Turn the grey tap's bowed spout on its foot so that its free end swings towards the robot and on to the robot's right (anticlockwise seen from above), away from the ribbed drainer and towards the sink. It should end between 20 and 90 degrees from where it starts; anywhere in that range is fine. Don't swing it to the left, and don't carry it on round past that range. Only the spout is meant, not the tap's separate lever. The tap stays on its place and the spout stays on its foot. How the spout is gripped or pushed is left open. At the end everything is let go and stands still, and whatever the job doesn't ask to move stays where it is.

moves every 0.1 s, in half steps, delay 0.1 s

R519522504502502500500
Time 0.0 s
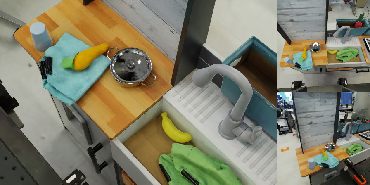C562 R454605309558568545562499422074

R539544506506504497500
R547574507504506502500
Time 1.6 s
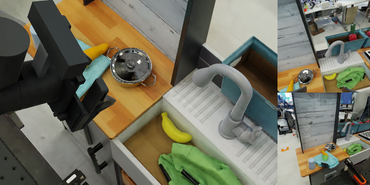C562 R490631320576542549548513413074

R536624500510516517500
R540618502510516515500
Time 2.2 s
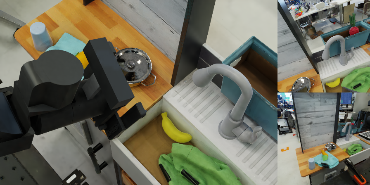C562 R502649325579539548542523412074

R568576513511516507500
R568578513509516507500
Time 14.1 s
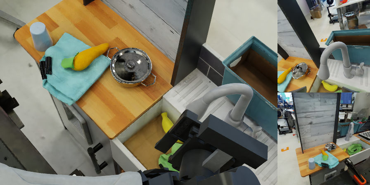C562 R527658311527535590587532461074

R500508498
R500508498
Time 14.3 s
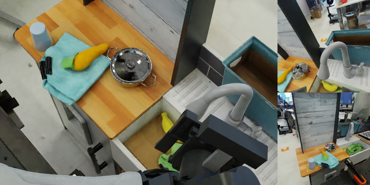C562 R527658310528535590586532461074

R498508500
R498508500
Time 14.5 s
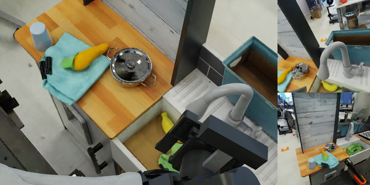C562 R527658310528535590586532461074

R498508500
R498508500
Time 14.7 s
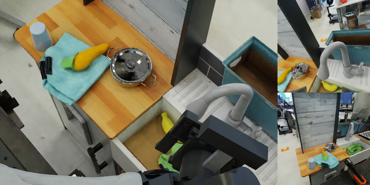C562 R527658310528535590586532461074

R498508500
R498508500
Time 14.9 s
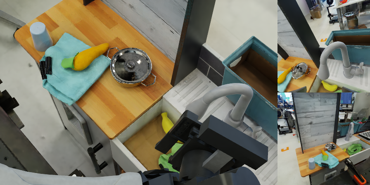C562 R527658310528535590586532461074

R498508500
R498506500
R498506500
R500506500
R500504500
R500504500
done
